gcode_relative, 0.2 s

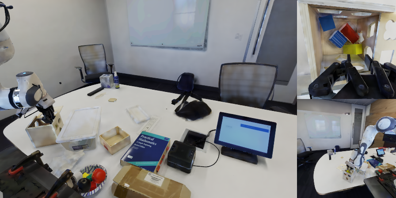R 434 373 115, 18 17 -97, 71 66 25, 38. Camera 47 -533 647, 78 42 -46, 47 -88 -3

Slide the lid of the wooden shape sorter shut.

G91 G1 X-6.6 Y-6.0 Z40.1 A0.0 B0.0 C0.0 S34.8
